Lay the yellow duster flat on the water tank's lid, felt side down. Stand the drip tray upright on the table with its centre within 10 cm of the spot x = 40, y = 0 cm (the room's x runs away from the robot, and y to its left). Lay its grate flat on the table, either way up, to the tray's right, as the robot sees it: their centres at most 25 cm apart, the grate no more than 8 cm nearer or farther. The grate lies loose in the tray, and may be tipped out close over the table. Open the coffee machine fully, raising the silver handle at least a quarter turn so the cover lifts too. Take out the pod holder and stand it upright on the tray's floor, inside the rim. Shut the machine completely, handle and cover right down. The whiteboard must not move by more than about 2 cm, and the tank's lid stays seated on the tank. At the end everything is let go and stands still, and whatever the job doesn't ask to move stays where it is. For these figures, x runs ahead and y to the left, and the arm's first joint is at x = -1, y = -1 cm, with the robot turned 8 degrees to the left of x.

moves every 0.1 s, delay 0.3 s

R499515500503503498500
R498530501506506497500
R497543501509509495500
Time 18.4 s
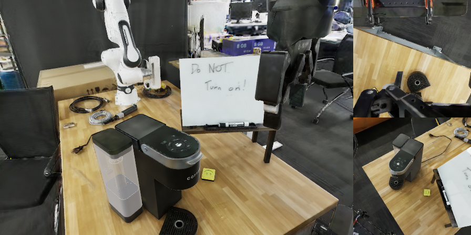C529 R540543322504600493431498427089e638476262

R499536502508508495500
R500538504509509495500
R499539506510510495500
R499544507512512494500
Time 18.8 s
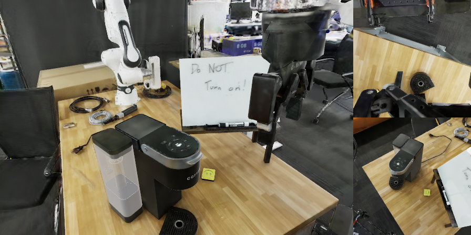C529 R539550322506600496428502430089e637476261

R499535506510509495500
R499536506510509495500
R499538507510510495500
R499544508511511494500
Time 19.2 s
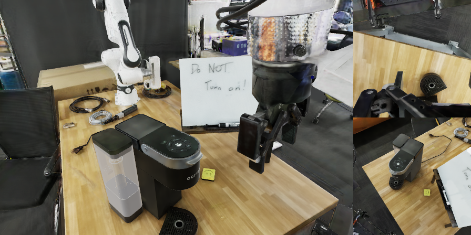C529 R538562321511599504423511437089e634475260

R500535507509509495500
R500537508509509495500
R501538509510510495500
R501544510511511494500
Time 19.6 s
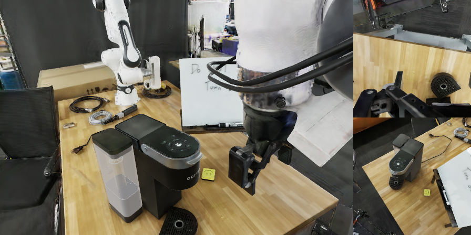C529 R538573322516598512418520446089e630474260

R501535508508509495500
R503537508508509495500
R504539510509510495500
R506544512511511494500
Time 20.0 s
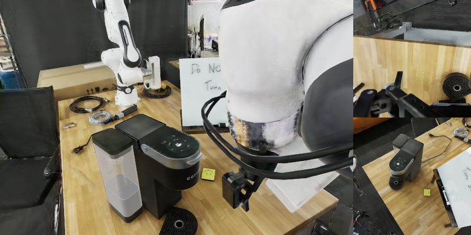C529 R539585323522596519415528455089e622472261

R504535509508509495500
R506537510508509495500
R507538512508510495500
R510543514510511494500
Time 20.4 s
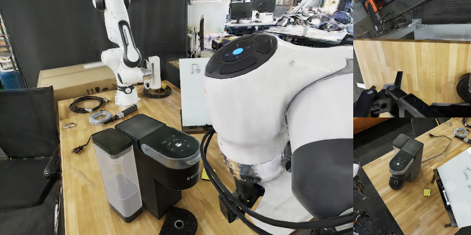C529 R541595325529592525413537466089e613470265

R507535509507509496500
R508537509506509496500
R510537512507510497495
R512540516508511496500
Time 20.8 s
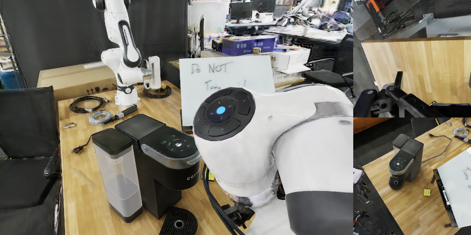C529 R544606329537588531413544478089e603468273

R507533511505509497500
R505535513504509498500
R505535518506509498500
R508537524508510497500
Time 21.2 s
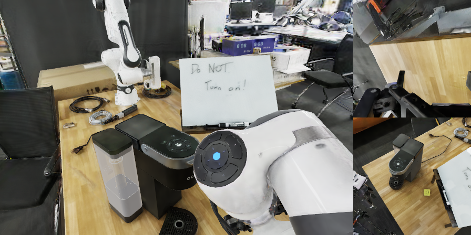C529 R550615333543583536414550490084e594468286

R507530519505509498500
R503530524505507499500
R500529530506505501500
R500531538508504501500
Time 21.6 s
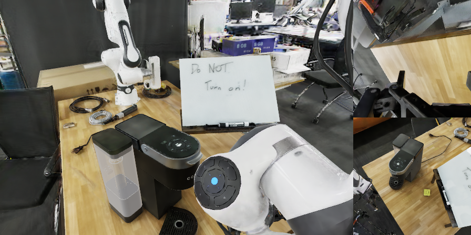C529 R553625338546580539414551499084e587472303

R500524529506504501500
R496523531506502502500
R491522535507500504500
R488522543508499506500
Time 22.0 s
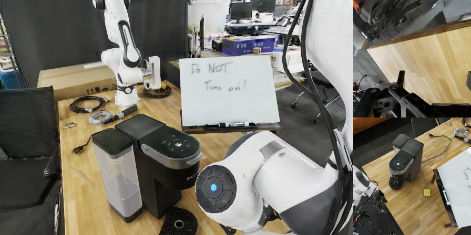C529 R554633346546579540413549505084e583477316

R490518533505499504500
R487518533504498506500
R482517536504497508500
R479517542504495510500
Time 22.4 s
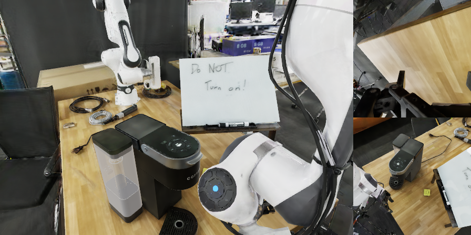C529 R553638356543578545411545508084e580482324

R484514533503497508500
R484514534503496509500
R481514536503495510500
R479515542503494511500
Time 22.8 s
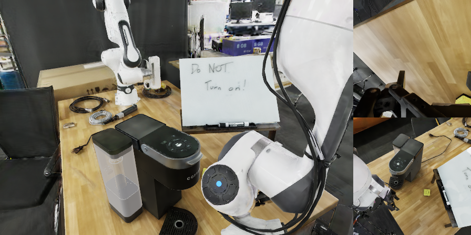C529 R549642366536579550408538507084e580485329

R484513533501496509500
R484514535501496509500
R482515537502495510500
R479515543502494511500
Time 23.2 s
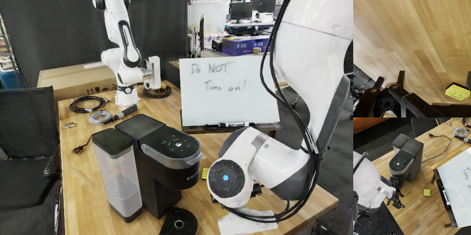C529 R544645378525579555404529502084e580488333

R484514533501496509500
R483515535501496509500
R481515537502495510500
R479515541502494511500
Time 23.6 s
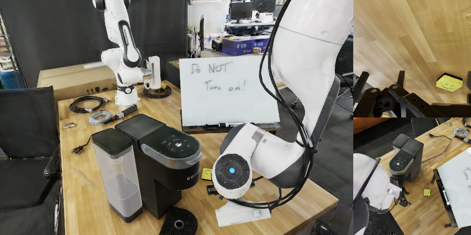C529 R540647387516579559402522498084e580491337

R483514534501495509500
R485514531500496509500
R486513526500496508500
R486511524500497507500
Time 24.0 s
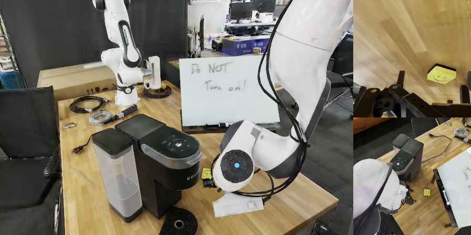C529 R536649397506578562401513493084e581495342

R488510521500497506500
R489509519500497506500
R491508516500498505500
R493507514499498504500
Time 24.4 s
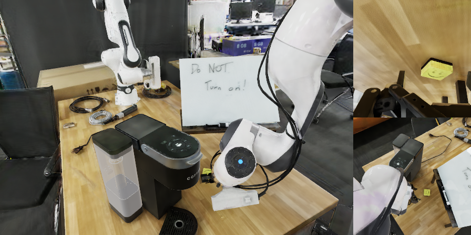C529 R533652404499578563401507490084e583499346

R493506512499498504500
R493505512499498504500
R493505512500498504500
R494505510499499503500e510509511
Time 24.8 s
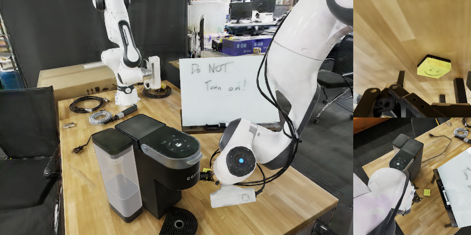C529 R531653408495577564401504488084e583502349

R495505507499499503500e509508509
R496504505
R497503504
R496502503
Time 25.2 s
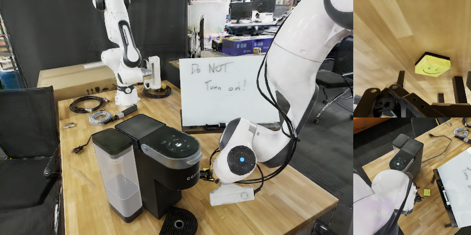C529 R530654410493576564401502487084e584503350

R495501503
R496501503
R498501502
hold
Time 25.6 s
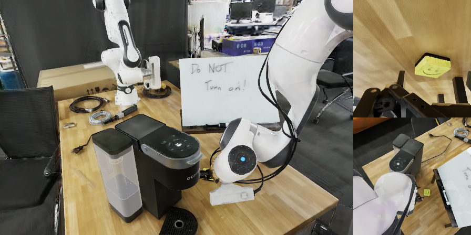C529 R530654411492577564401501487084e585504351

hold
hold
hold
hold
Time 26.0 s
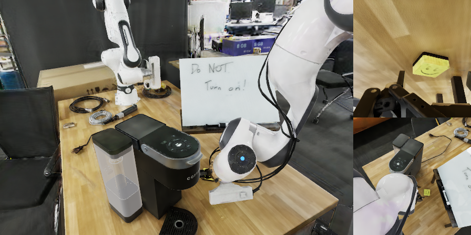C529 R529655412491577564401500486084e586505352

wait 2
R499507509
R497514516
R497519521
R498519518
R499519517
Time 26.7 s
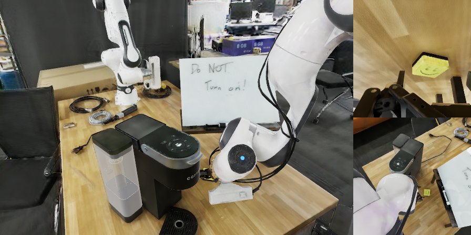C529 R529655412491577564401499486084e586506352

R499516515
R498513514
R499511513
R499510512
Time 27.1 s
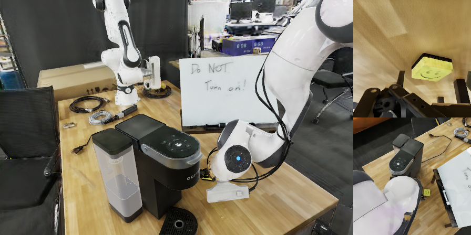C529 R528659417491577564401499487084e586510355

R500508509
R500508508
R500508508
R500508509
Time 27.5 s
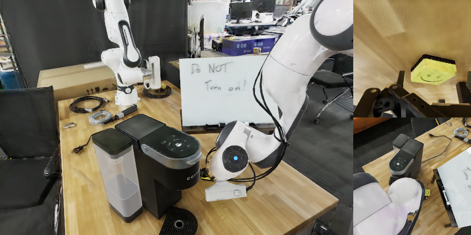C529 R527662420491577564401499487084e586514357

R500507508
R501505505
R501504503500499499460
R501502502500499499460
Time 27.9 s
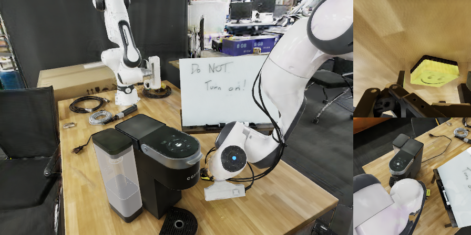C529 R527664422491577564401499487084e585516358

R502502502500499499460
R502502502500499499460
R502502501500499499460
R501502501500500499460
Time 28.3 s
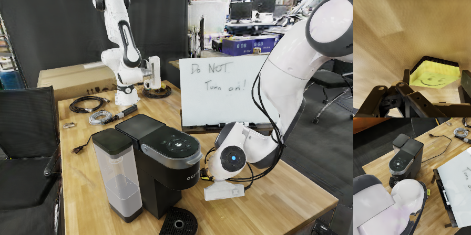C529 R527664423491577563401499486067e585517358

R500501500500500499460
R499501500500500499460
hold
hold
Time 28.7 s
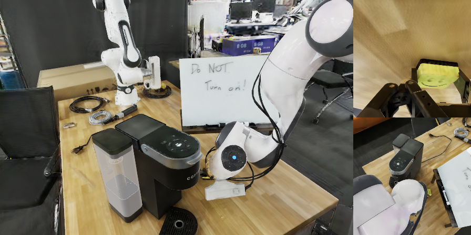C529 R527664423491577563401500486053e585517358

hold
hold
hold
hold
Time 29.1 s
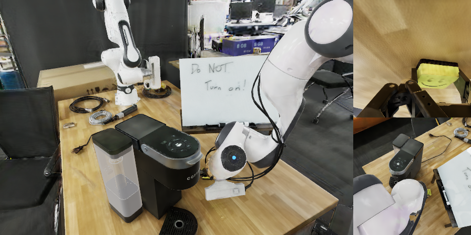C529 R527664424491577563401500485053e585517358

hold
hold
hold
hold
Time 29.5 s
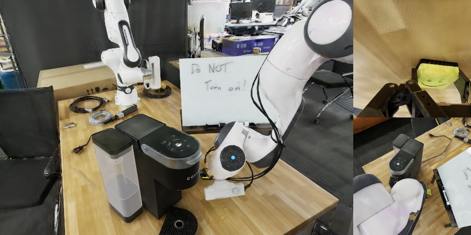C529 R527664424491577563401500486053e585517358

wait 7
R502484493
R503467488
R504444484500498500490
R506423484501497500490
R507431489502497500490
R511424489503497500490
R514422487503497499490
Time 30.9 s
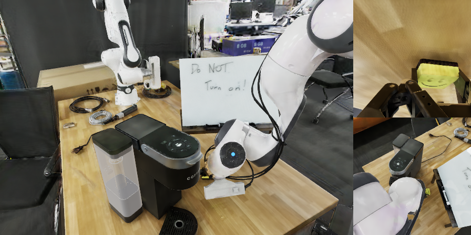C529 R526660421490578562401500485053e585513356

R515416485502497499490
R516433488
R517429488503498499490
R518428486502498498490
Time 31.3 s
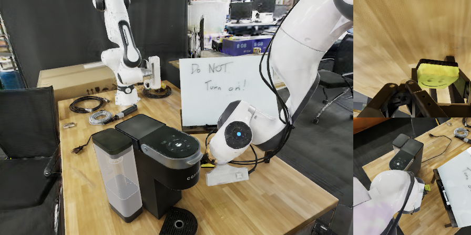C529 R525642419487578561402499481053e587499348

R517421485502498498490
R515413483502497498490
R516433486503498498490
R515433484504498498490
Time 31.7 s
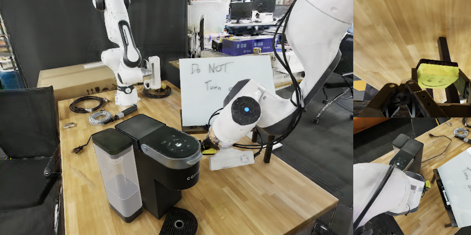C529 R525624416485578561402498478053e591487337

R509435480503498498490
R501430477502497498490
R487431473503497497490
R478435468504497497490
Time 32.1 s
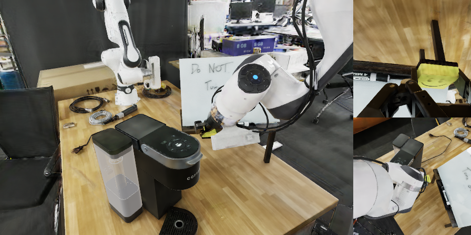C529 R524604414482578560403497475053e594477324

R472452466503497496490
R473468468503498496490
R477480474503499495490
R490490483502501494490
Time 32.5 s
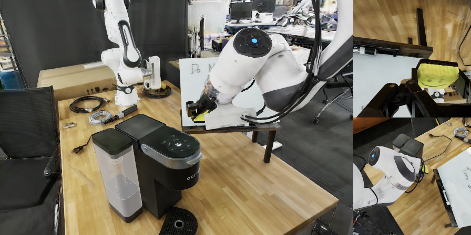C529 R514585408478577559405495470053e596471311

R488493487502501494490
R482492488503501495490
R473491487503500495490
R480494491503501496490
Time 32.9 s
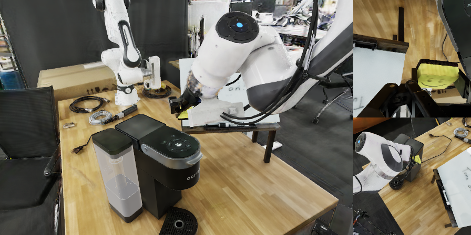C529 R503579400475577559406495467053e595470305

R476497491502501496490
R473501492502501496490
R466502491501501496490
R474503494501502497490
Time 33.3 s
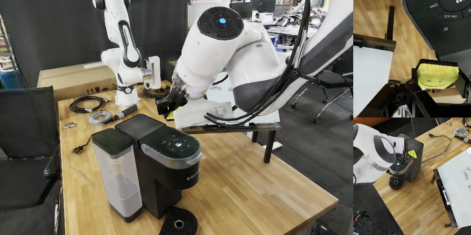C529 R495576395475577559407497464053e593470304

R471504494501502497490
R470505494501502498490
R464505492501502498490
R472505495502503498490
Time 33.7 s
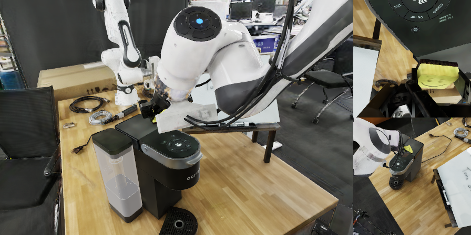C529 R484576390474577558408498461053e590471306

R470505495502503498490
R468505495502502498490
R462505494503502498490
R471503498503502498490
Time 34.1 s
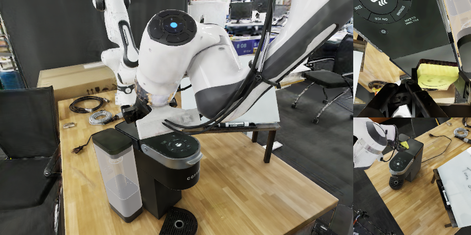C529 R474577386473578557408498460053e586474310

R469504498503502499490
R467504498503502499490
R466504498503502499490
R471503499503502499490
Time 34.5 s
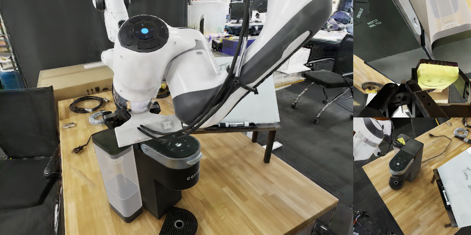C529 R464579382472578556409498458053e581477314

R477506507503503499490
R484508515504503499490
R488509520504504499490
R491508520504504499490
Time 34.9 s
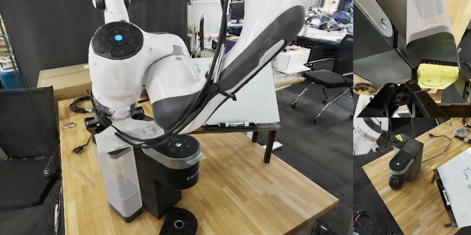C529 R454581378471578555410498456053e576481318

R493506518504504499490e487511506
R495502515504504499490e490507502
R498502513504504499490
R499502511504503499490
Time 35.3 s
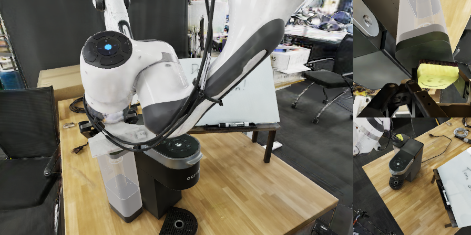C529 R449584381471579555410498456053e572485322

R501503512503503500490
R502504512503503500490
R502502511504503500490
R502501510503503500490
